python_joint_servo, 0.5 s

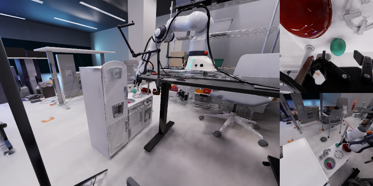R joints -12 80 4 -81 -15 180 0, 692 -67 104, 32 1 -95, -4 100 0, 75. Camera -240 977 434, 62 -73 -29, -77 -64 0
arm.servo_j([-0.211, 1.395, 0.075, -1.422, -0.257, 3.144, 0.003])
arm.gripper.move(0.075)

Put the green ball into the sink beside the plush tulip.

arm.servo_j([-0.199, 1.414, 0.082, -1.396, -0.258, 3.156, 0.016])
